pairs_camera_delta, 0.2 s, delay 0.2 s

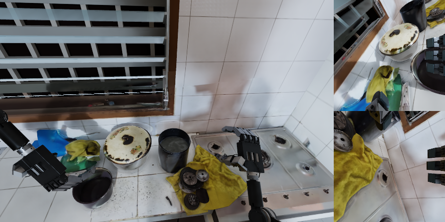R 281 188 791, -44 30 85, -62 58 -52, 114, tips -112 -40 144, -162 -174 131, -137 -196 131, -110 -215 122. L -446 217 697, 0 -26 97, 95 30 8, 114, tips -112 41 144, -162 176 129, -136 196 130, -109 216 121. Base. Camera 823, 1 -79 -61

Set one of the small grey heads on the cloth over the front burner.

R: position x=-56 y=+41 z=+19 rotation rx=-7.6 ry=-2.2 rz=-22.4 thumb thumb_x=+0 thumb_y=+0 thumb_z=+0 index index_x=+0 index_y=+0 index_z=+0 ring ring_x=+0 ring_y=+0 ring_z=+0 | L: position x=+0 y=+0 z=+0 rotation rx=-0.1 ry=+0.0 rz=+0.0 thumb thumb_x=+0 thumb_y=+0 thumb_z=+0 middle middle_x=+0 middle_y=-1 middle_z=+0 ring ring_x=+0 ring_y=+0 ring_z=+0 | base forward=+0 left=+0 turn_left=+0.0
